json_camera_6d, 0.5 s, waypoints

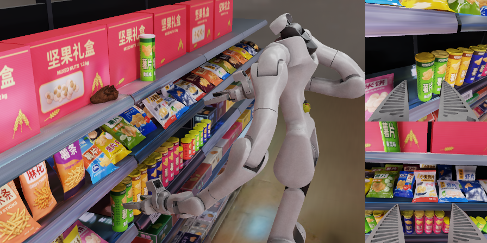R 135 -110 2112, -87 20 46, 37 -35 86, 119. L -204 336 1822, -64 12 76, 72 -24 65, 81. Camera 785, 0 -94 -34
{"right": {"position": [0.135, -0.110, 2.112], "rotation": [-0.327, -0.917, -0.230, 0.373, -0.349, 0.860], "gripper": 0.119}, "left": {"position": [-0.204, 0.336, 1.822], "rotation": [-0.255, -0.965, -0.067, 0.723, -0.236, 0.650], "gripper": 0.081}}

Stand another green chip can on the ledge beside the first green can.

{"right": {"position": [0.135, -0.110, 2.112], "rotation": [-0.327, -0.917, -0.230, 0.373, -0.349, 0.860], "gripper": 0.119}, "left": {"position": [-0.213, 0.351, 1.833], "rotation": [-0.252, -0.966, -0.063, 0.727, -0.232, 0.646], "gripper": 0.083}}
